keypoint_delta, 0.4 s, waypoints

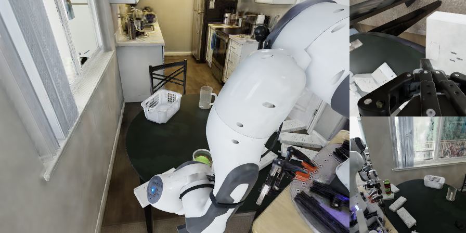R 154 682 400, 60 75 29, -79 61 5, 0. Camera 738, 1 55 83, 100 -1 0

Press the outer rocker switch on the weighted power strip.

R500504501497500504497500504
